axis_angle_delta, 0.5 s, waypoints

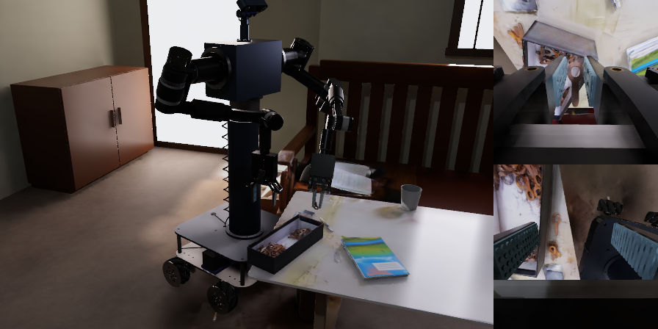R 349 -232 158, 0 0 -100, -98 -21 0, 77. L 483 -54 128, 15 -43 -89, 94 34 0, 18. Base. Camera 1321 -1477 894, -61 71 -34, 76 65 0

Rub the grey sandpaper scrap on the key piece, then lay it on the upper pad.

right position: 0.0 0.0 0.0; gripper: 7.8
left position: 0.0 0.0 0.0; rotation: -0.42 -0.62 0.66 0.1; gripper: 1.6
base: 0.3 -2.3 -2.6
